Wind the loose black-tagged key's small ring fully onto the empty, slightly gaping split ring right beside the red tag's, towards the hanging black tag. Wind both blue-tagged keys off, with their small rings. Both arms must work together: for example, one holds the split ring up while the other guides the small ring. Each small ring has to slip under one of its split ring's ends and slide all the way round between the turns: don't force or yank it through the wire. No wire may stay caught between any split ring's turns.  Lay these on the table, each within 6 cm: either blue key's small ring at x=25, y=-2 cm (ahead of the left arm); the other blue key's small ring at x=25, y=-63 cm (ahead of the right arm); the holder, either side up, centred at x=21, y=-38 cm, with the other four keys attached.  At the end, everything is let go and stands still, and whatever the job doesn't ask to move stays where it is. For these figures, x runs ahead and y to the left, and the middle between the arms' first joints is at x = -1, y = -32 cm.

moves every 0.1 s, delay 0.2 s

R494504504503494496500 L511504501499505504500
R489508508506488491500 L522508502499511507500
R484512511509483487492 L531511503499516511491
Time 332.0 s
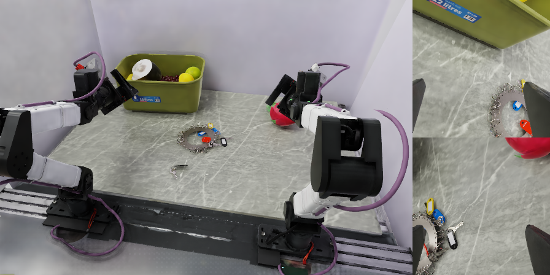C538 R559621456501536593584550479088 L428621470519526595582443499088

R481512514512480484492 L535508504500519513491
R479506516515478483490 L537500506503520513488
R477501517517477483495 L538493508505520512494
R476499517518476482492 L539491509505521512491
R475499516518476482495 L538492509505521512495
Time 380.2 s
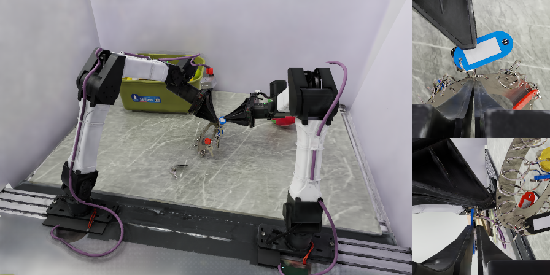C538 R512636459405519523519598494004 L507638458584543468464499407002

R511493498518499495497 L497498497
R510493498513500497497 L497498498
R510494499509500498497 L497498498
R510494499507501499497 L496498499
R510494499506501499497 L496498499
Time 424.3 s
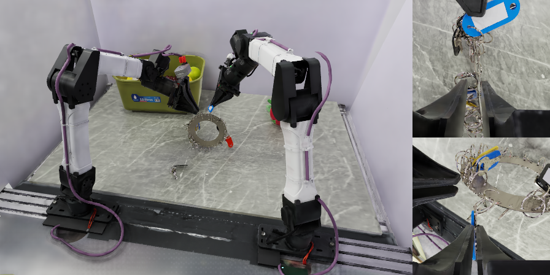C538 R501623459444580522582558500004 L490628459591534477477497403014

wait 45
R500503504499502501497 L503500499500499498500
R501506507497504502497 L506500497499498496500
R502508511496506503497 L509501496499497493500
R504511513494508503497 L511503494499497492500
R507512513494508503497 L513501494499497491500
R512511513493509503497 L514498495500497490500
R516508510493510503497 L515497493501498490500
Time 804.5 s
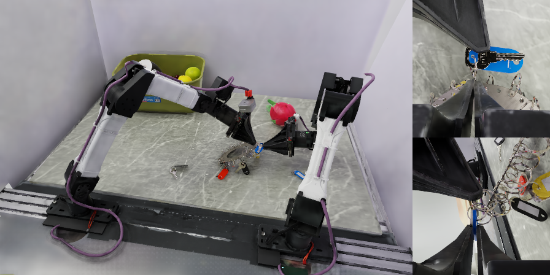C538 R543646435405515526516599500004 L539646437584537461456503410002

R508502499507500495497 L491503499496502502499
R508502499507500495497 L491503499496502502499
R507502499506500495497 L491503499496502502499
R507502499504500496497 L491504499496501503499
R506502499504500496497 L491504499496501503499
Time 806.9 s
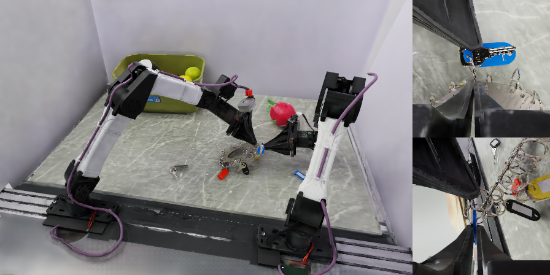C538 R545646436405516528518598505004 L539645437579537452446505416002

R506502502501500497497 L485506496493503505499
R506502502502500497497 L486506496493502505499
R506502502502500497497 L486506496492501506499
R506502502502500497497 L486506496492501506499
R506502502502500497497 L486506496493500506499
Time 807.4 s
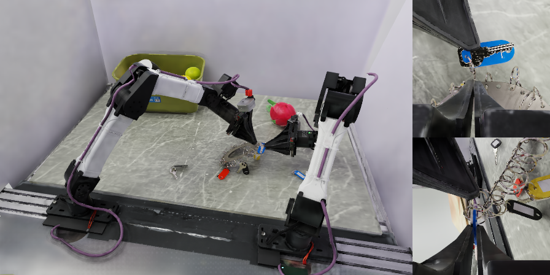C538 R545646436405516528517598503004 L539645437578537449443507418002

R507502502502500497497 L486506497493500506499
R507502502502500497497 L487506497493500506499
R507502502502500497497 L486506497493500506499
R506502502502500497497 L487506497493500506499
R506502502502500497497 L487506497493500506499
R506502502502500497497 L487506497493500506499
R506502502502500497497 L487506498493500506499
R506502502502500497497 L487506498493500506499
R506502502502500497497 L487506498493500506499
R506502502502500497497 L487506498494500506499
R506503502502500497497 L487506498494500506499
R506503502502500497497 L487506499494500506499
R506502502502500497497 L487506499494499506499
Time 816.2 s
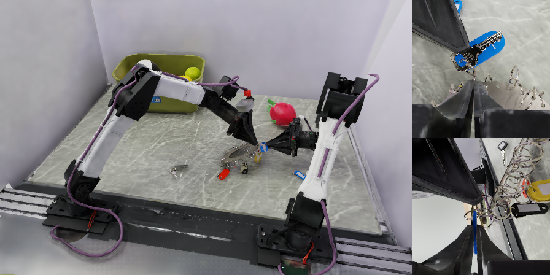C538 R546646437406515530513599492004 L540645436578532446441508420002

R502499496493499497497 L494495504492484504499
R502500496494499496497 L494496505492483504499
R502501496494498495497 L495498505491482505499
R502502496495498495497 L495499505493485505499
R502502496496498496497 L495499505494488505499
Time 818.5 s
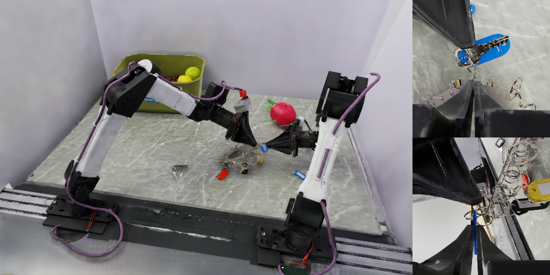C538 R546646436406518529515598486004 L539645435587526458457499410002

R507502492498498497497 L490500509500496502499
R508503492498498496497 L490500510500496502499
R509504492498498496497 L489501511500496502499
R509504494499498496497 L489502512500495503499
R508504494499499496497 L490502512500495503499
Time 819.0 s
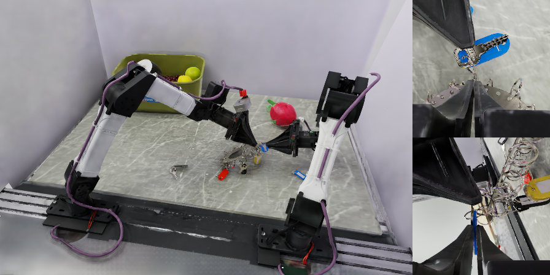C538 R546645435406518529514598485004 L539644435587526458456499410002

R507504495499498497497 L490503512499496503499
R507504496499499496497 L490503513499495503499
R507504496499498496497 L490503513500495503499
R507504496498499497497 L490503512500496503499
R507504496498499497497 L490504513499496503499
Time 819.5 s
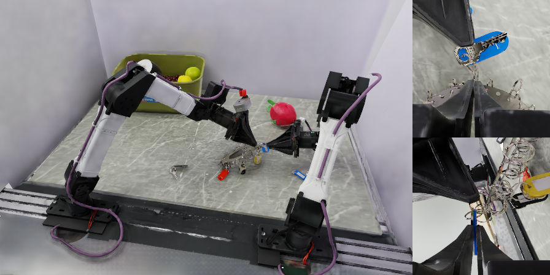C538 R546645435406519529515598485004 L539644434587526457456499410002

R507504496498499497497 L490503513500495503499
R507504496499499497497 L490504512499495503499
R506504496498499497497 L491504512499496503499
R506504496499499497497 L490504513500495503499
R506504496498499497497 L490503513499495503499
R507504496499499497497 L490503512499496503499
R506508496499499497497 L490504513499495501499
R506511496500499497497 L491504512498495499499
R506514496500500497497 L491504512497494498499
R505517496501500497497 L491504511496494497499
R505519497501501497497 L492504511495495497499
R504520498502501497497 L492502512495495496499
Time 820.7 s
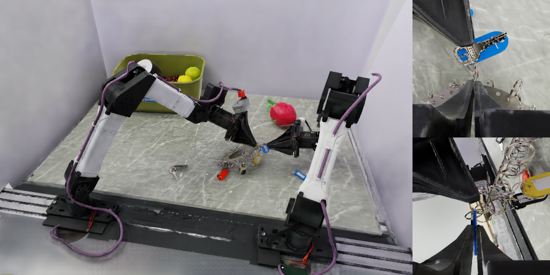C538 R546645435406519529515598485004 L538645434588523458457500410002

R505520499502502497497 L493501514495495495499
R505521500504502497497 L494501514496495494499
R505522501505502496497 L495501515497495493499
R505522502505502496497 L496500516497495492499
R505522502505502496497 L497498516498496491499
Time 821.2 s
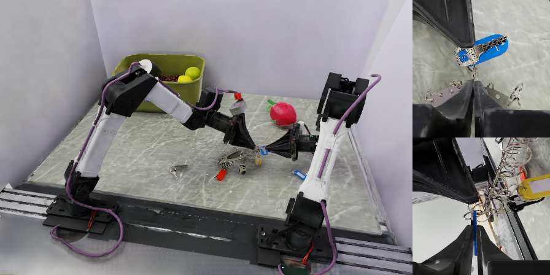C538 R546647434406518530513598483004 L537646433590518460460496409002

R504521503506501496497 L497496516499496490499
R504521502505501496497 L498495515500496489499
R502520502505501496497 L498493514500496488499
R501521501504501496497 L498492513501496488499
R501520501504501496497 L498491514501496487499
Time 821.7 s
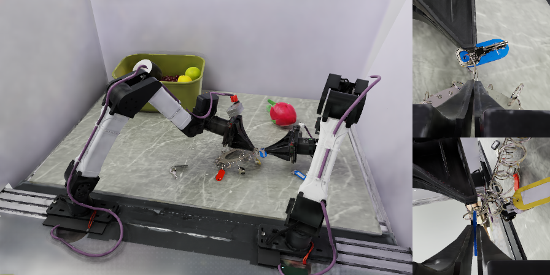C538 R545650434407517533513598486004 L537648434592513462463492408002

R500519502504501495497 L499489515502496486499
R499518503505501495497 L500487515503496485499
R500516502505500494497 L500484514504496486499
R500513501504499495497 L500481513506496487499
R500511501503498495497 L500480512507497488499
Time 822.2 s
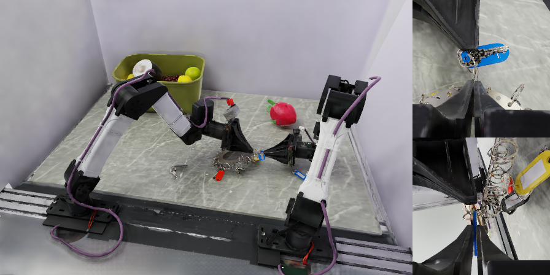C538 R545653435408515537512599488004 L536651434593506463464487407002

R500512500503498495497 L501481512507497489499
R500512499502498495497 L500482511507497490499
R500513499502498494497 L501483511507498490499
R500513498501497494497 L501484509507498491499
R499513497501497494497 L501484509507498491499
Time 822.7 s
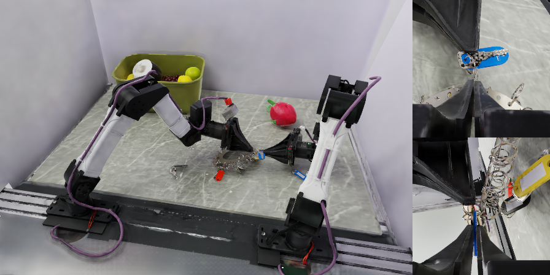C538 R545653436409514538511599489004 L536651435593504465465488407002

R499512497501497494497 L501484509507498491499
R499512497501497494497 L501485508507498492499
R499512497500497494497 L501485507506499492499
R499511496499497494497 L501486505506499493499
R499511495499497495497 L502486504505499494499
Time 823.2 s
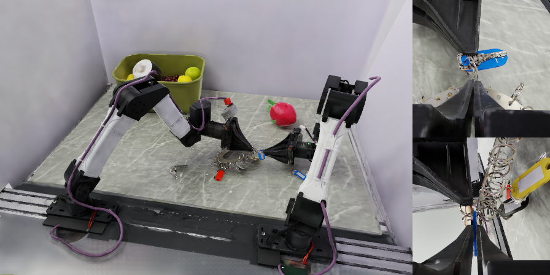C538 R545653436409514539511599491004 L536650436594502465465489407002

R499510495498497495497 L502487503505499494499
R499509495498498496497 L502487503505499495499
R499508495498498496497 L502487503504499495499
R499508495498498496497 L502488503504499496499
R499509495498498496497 L502489503504499496499
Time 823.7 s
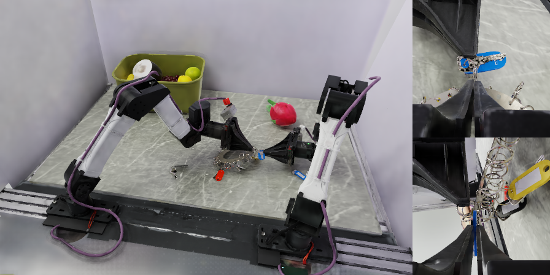C538 R545654436409514539512599492004 L536650436594501465465491407002

R499510495498498496497 L502490503503499497499
R499510495498498496497 L502491503503499497499
R499510495498498496497 L501492503502499498499
R499510496498498496497 L501492502
R499510495498498496497 L501493502
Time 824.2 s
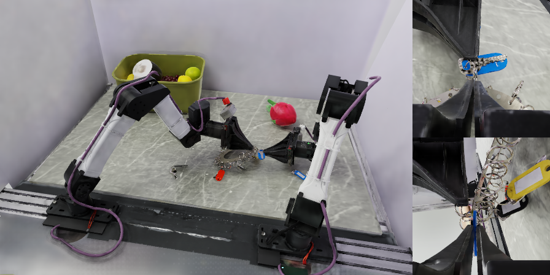C538 R545653436409514539512599492004 L536649436594500465465493406002

R499510495498498496497 L501493502
R499510495498498496497 L501493502
R499510495498498496497 L501494502
R499510495498498496497 L501494502
R499510495498498496497 L501494502
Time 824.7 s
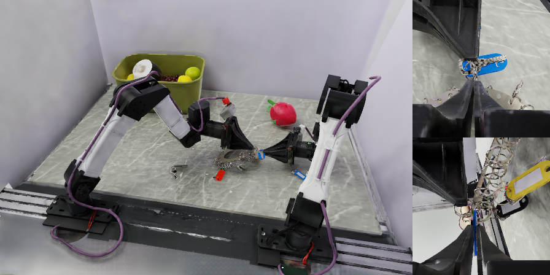C538 R545653437409514539512599492004 L536649436594500465465494406002

R499510495498498496497 L501494502
R499509495498498496497 L501495501
R499509495497498497497 L501495501
R499509495497498497497 L501495501
R499509495497498497497 L501495501
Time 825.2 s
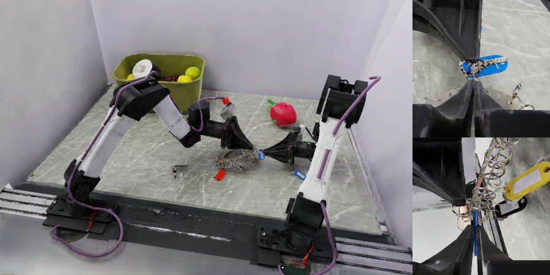C538 R545653437409514539512599493003 L536649436594500466466495406002

R499509495497498497497 L501496501
R499509495497498497497 L501496500
R499509495497498497497 L501496500
R499509495497498497497 L501496500
R499509495497498496497 L501498500
R499510494497498496497 L500499499
R500510494497498496497
R499510494497497496497
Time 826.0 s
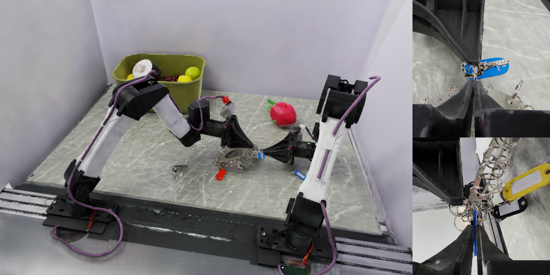C538 R545653437409513539512599493003 L536648437594499466466495406002

R499511494497497496497
R500511494497498496497
R500511495497498496497
R500511495497498496497
R500511495497498496497
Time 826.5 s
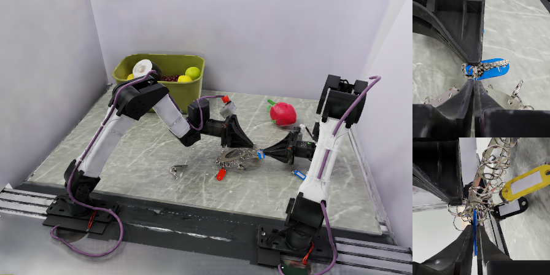C538 R545653437409513539512599493003 L536647437594499466466495406002

R499511495497498496497 L501501499500501499499
R499512495497498496497 L501500499499501497499
R498512495497498496497 L501500499499501496499
R498513495497497496497 L501500499498501495499
R498514495498497495497 L501500499498501494499
R498516496498497494497 L501502499498501494499
R499517495498497494497 L501504500499501494499
R499518495498497493497 L502505500500501495499
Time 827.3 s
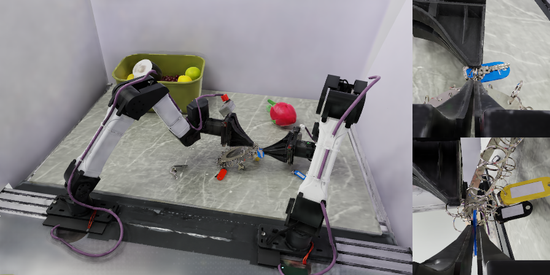C538 R545652437409512539509599492003 L536646437594497467466494406002

R500518495498497493497 L502505500500501496499
R500518494498497493497 L501506500500501496499
R499518494498497493497 L501505499
R499517493497497493497 L500506498
R499517493497497494497 L500505498
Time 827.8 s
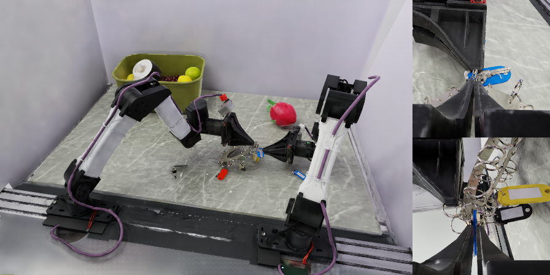C538 R545652437409511539510599494003 L536645438594492466466496406002

R499516493496497494497 L500505499
R499516493496497494497 L500504499
R499516493496497494497 L500504499
R499516493496497494497 L500504499
R499516493496497494497 L500504499
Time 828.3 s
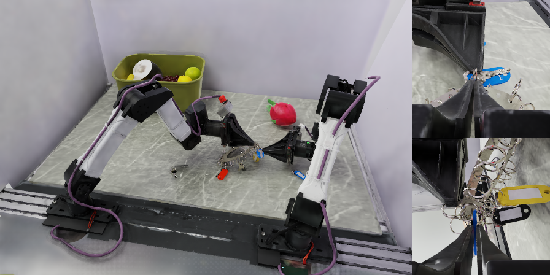C538 R545652437409511539510599494003 L536646438593491466465497406002

R499516493496497494497 L500504499
R499516493496497494497 L500504499
R499516493496497494497 L500504499
R499516493496497494497 L500504499
R499516493496497494497 L500504500
R500513493496498493497 L500505500500499503499
R502510493495498491497 L500506500500499505499
R503507493494499490497 L500507500501499506499
R504502494494500491497 L500506500501499507499
R504502495493501492497 L499507501501499507499
R504503496492501493497 L499508502501499509499
R504504496491502494497 L499510502501499510499
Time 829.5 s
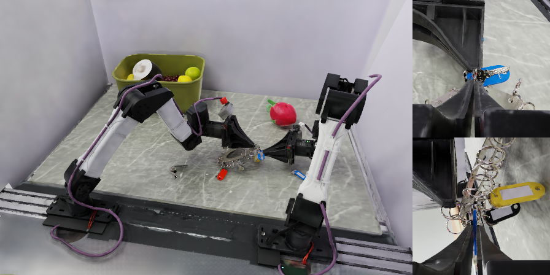C538 R545654437410520538520598494003 L537647437593493465465498406002

R504506495491502494497 L498512502500499511499
R504506495492502494497 L498514502500499511499
R504506496492502493497 L497515502500498512499
R504506496492502493497 L496517502499498512499
R504505496492503493497 L496518502499498513499
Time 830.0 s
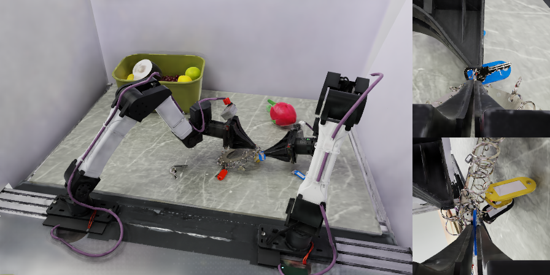C538 R546655436412530538528595490004 L538649436593499464465501407002

R503505496493502495497 L495517502498498511499
R502504497495502497497 L494515503497498510499
R501503497495501499497 L493514503496498509499
R501502497495501499497 L493513502496498509499
R501502497496501499497 L493512502496498509499
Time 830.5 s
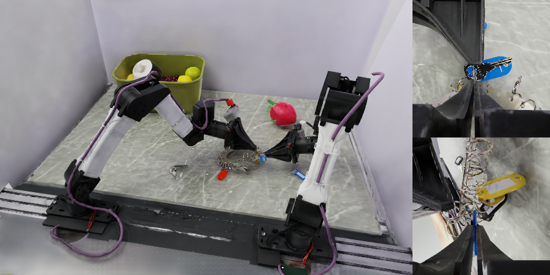C538 R547656436415536538533593486004 L539650436593503465464502407002

R501501497496501499497 L493511502496498509499
R500501497497501500497 L493511502495498508499
R500500497 L494511500495499507499
R500501497 L495511499496499506499
R500501498 L495511499496499505499
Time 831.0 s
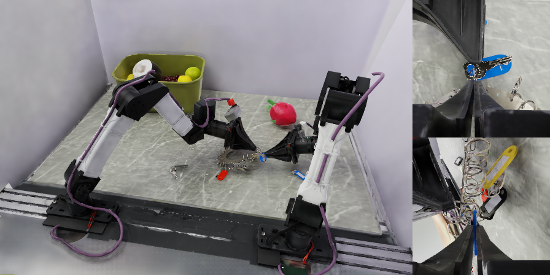C538 R547656436415537538533593484004 L539650436593506465465501406002

L496510500497499504499
L497508501498499502499
L498505501
L498504501
L499503501
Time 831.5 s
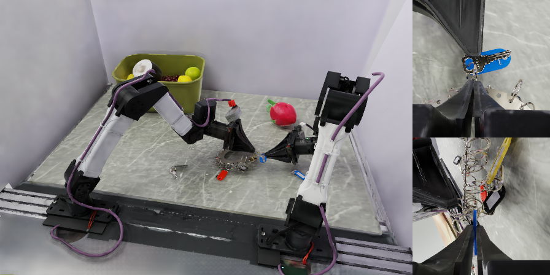C538 R547657435415538537534592482004 L538652436593509465465497406002

L499503501
L499503502
L499502502
L499502502
L499502501
L499502501
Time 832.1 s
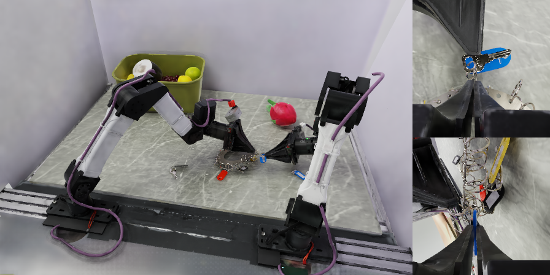C538 R547657435415538537534592482004 L538652435593509465465496406002

L499502502
L499502502
L499502502
L499502502
L499502502
L499502501
L499502501
L500502501
L500502501
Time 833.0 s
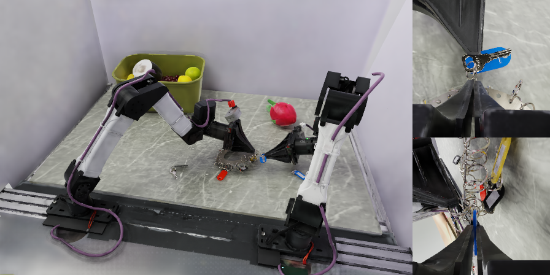C538 R547657435415538537534592482004 L538652435593509465465497406002

R501502500500500498497 L500505501500500502499
R502504500499500497497 L500507501500500503499
R502506500499500495497 L501510501501500504499
R502508500498500494497 L501512501501500505499
R502510500498501493497 L501515501501500506499
R502510501498501493497 L501516501501500507499
R502511502498501492497 L501516502500500508499
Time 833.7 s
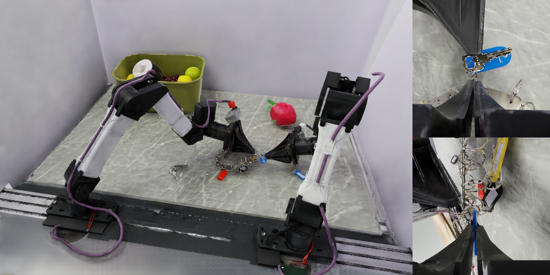C538 R547657435416540537535592481004 L538653435593510465465498406002

R502512503498500492497 L502516503501499507499
R502512503499500491497 L502516503500499507499
R502513503499500491497 L502517502501499507499
R502511502499500492497 L502514502500499507499
R502509502500500494497 L501512502500499506499
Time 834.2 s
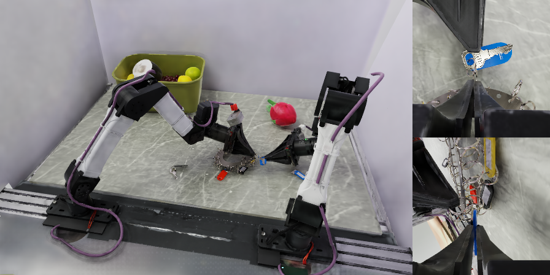C538 R547660435418545536539589477004 L538656435593514465465498406002

R502507502500500495497 L501511502499499505499
R502506502500499495497 L501510502499499504499
R502505502501499495497 L501509502499499504499
R502505502501499495497 L501509502499499504499
R502505502501499495497 L500509502499499504499
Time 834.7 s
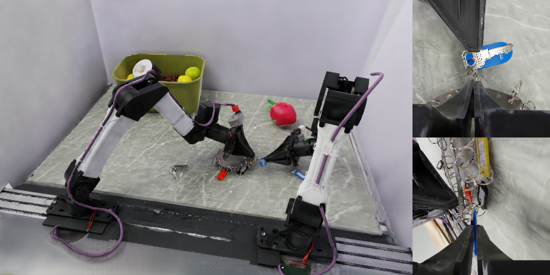C538 R547661435420547536541588476004 L538657435592516465465498406002

R502505502501499496497 L500509502499499504499
R501505502501499496497 L501509502499500504499
R501505502501499496497 L500509502499500504499
R501505502501499496497 L501509502499499504499
R501505502501499496497 L500509502499499504499
R501505502501499496497 L500509502499499504499
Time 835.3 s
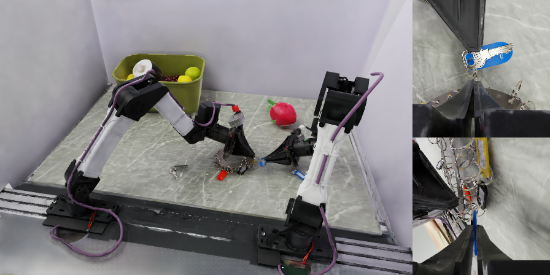C538 R547661435420547536541588476004 L538657435592517465465499406002

R501507502501499496497 L500509502498499503499
R501509502501499496497 L500508502497499501499
R501510502501499496497 L500508502497500500499
R501512502501499496497 L500508502497500499499
R501514502501499496497 L500508502497500497499
R501516502500499496497 L500508502497500496499
R501517501500499496497 L499507502497500495499
R501518501500499496497 L499506502497500494499
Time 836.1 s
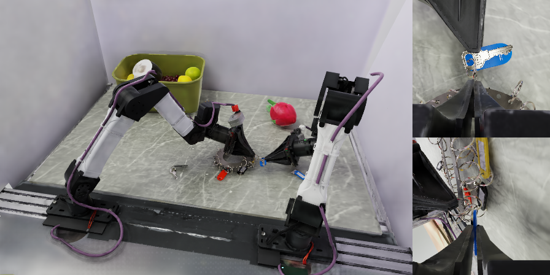C538 R547661435420547537541588477004 L538657435593515466466497406002

R501518500499499496497 L499506501498501496499
R501518500499499496497 L500506501498501497499
R501517500499499496497 L500505501
R501517500499499496497 L500505501
R501517500498499496497 L500505500
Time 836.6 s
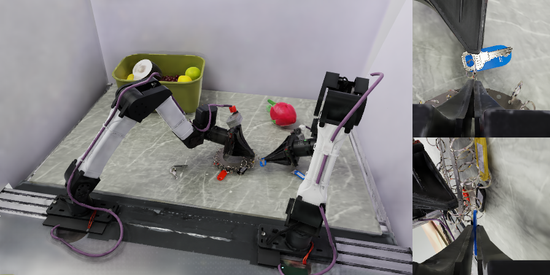C538 R548661435420547537542588478004 L538657435594511467467496406002

R500516499498499497497 L499504500
R500514499498499497497 L499503500
R501511499499499496497
R501508500500499496497 L500497500
R501508500500499496497 L500497500
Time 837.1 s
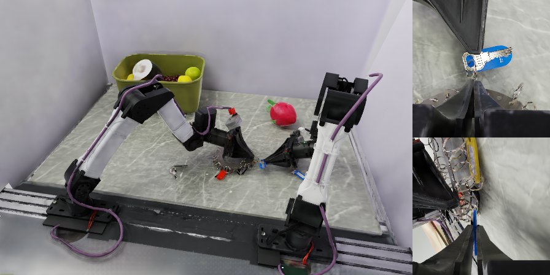C538 R547664435420547537541588477004 L538660435594510466467495406002

R501508500500499496497 L500497500
R501508501500499496497 L500497500
R501508501500499496497 L500497500
R501508501500499496497 L500497500
R502508500500499496497 L501497500
R502508500500499496497 L501497500
R502507500500499496497 L501497500
R502507500500499496497 L501497500
R502507500500499496497 L501497500
R502507500500499496497 L500495500
R502507500500499496497 L500494500
R502507500500499496497 L499492501
R502507500500499496497 L499491501
R502507500500499496497 L498489501
R502507500500499496497 L498488501
R502507500500499496497 L498486501
R503508500500499496497 L497485501
R503507500500499496497 L497485501
R503507500500499496497 L497485501
R503507500500499496497 L497485501
R503507500500499496497 L497485501
R503507500500499496497 L497485501
R503507500500499496497 L497485501
R503507500500499496497 L497485501
R503507500500499496497 L497485501
R503507500500499496497 L497485501
R503507500500499496497 L497485501
R503507500500499496497 L497485501
R503507500500499496497 L497485501
R503507500500499496497 L497485501
R503507500500499496497 L497485501501501500499
R503508500500499496497 L497485501502501502499
R503507500500499496497 L497485501502501503499
R503507500500499496497 L497485501503501504499
R503507500500499496497 L497485502503501504499
R504507500500500496497 L497485502503501505499
